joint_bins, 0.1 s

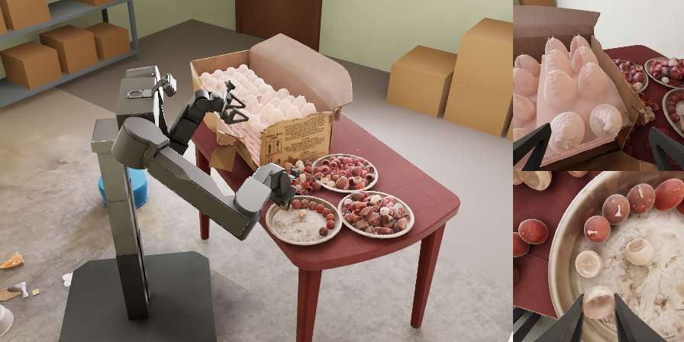R joints -61 31 86 -94 -67 -24 64, 465 -85 52, 23 18 -95, 66 -75 2, 29. L joints 6 -8 6 142 9 2 -80, 360 240 264, 93 1 -37, 0 -100 -1, 99. Camera 172 -1542 1217, 11 82 -56, 99 -13 0

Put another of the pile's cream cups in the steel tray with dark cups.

129 128 128 129 128 129 127 62 128 128 128 128 128 128 128 253
